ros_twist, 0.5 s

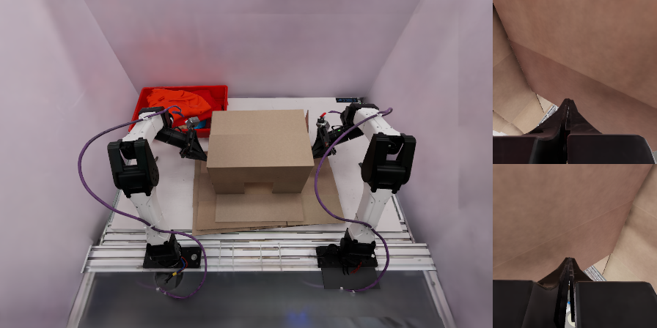R 339 -200 135, -7 83 -55, 0 -55 -84, 0. L 338 200 137, -6 -84 -54, 1 -55 84, 0. Camera -122 25 855, 51 2 -86, 0 -100 -2

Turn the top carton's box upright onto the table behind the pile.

right_twist: {linear: {x: -0.001, y: 0.023, z: 0.000}, angular: {x: 0.00, y: 0.00, z: 0.00}}
right_gripper: {position: 0.000}
left_twist: {linear: {x: -0.001, y: -0.031, z: -0.001}, angular: {x: 0.00, y: -0.01, z: 0.00}}
left_gripper: {position: 0.000}
